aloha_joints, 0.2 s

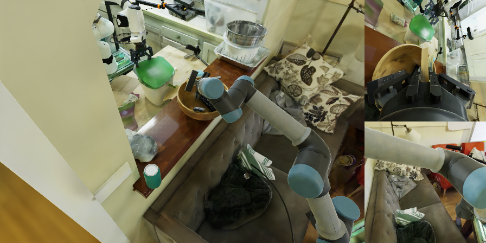R joints -147 -53 32 -108 -125 -29, 698 446 971, 74 -20 -64, 44 -57 69, 19. Camera -43 844 1726, 58 -24 -78, -38 -92 0
[-2.563, -0.923, 0.563, -1.889, -2.184, -0.501, 0.22]

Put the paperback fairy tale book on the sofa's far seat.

[-2.552, -0.968, 0.642, -1.973, -2.220, -0.537, 0.00]
